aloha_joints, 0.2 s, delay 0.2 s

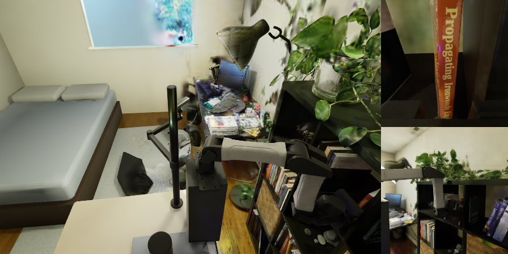R joints -21 174 88 72 -29 -1, 557 -124 65, 97 15 -21, 13 -99 -10, 15. Camera -106 -556 838, 7 83 -56, 100 -9 0
[-0.362, 3.033, 1.529, 1.262, -0.498, -0.020, 0.21]

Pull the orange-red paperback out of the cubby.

[-0.347, 2.965, 1.328, 1.403, -0.492, -0.103, 0.00]
